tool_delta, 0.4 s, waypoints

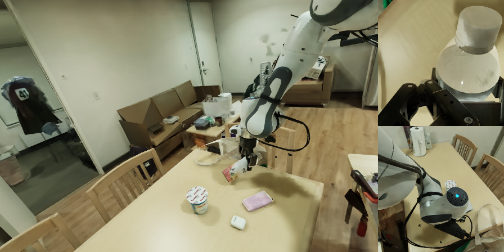R 167 577 695, -17 99 -4, 15 -1 -99, 64. Camera 659, -9 40 91, 98 22 0

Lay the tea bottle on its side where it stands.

R502512534505470513460
